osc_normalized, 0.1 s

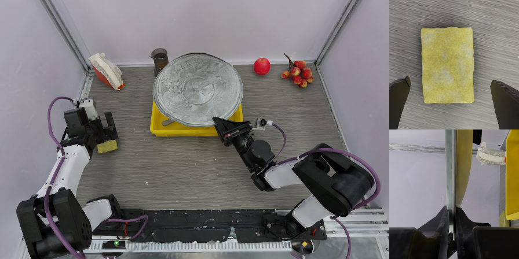R 306 -38 186, 88 48 9, 8 4 -100, 7. L 291 397 96, 70 21 -68, 30 -95 1, 84. Camera -115 2 853, 50 5 -87, 5 -100 -3

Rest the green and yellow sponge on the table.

[0.000, -0.002, -0.003, 0.000, 0.000, 0.000, 1.00, 0.000, -0.002, 0.002, 0.000, 0.000, 0.000, -1.00]
